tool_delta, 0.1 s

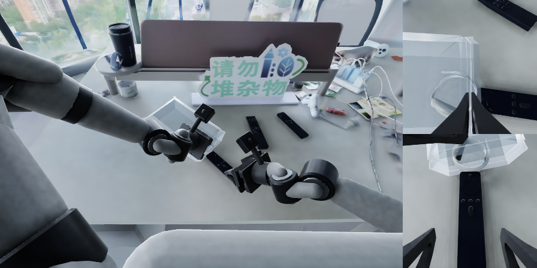R 114 486 342, -49 64 58, 77 1 64, 69. L 24 467 430, 50 64 58, 75 1 -66, 2. Base. Camera 546, 2 71 70, 100 -2 0

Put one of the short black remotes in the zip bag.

R491506502499502499492 L500500500500500500498
